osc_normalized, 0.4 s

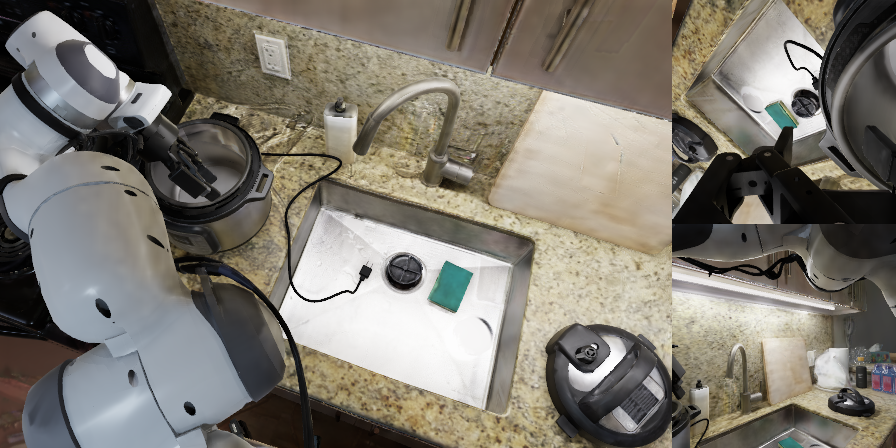R 498 301 395, -8 -58 -81, 72 53 -44, 52. Camera 147 -18 1105, 43 11 -90, 25 -97 0

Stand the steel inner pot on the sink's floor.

[-0.002, -0.001, -0.001, 0.000, 0.000, 0.000, -0.21]
